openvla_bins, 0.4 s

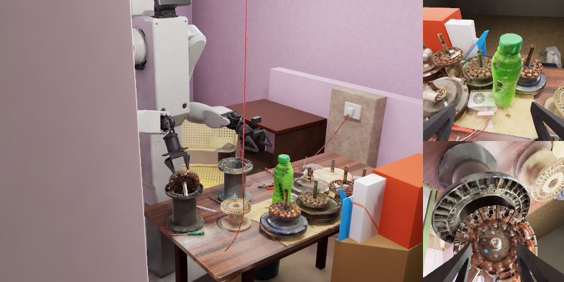R -120 126 1827, 30 95 -5, 95 -30 -9, 53. L 230 28 2008, 62 59 -51, -74 24 -63, 89. Camera 970, 0 -94 -34

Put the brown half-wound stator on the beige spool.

131 138 126 128 129 129 27 128 128 128 128 128 128 253
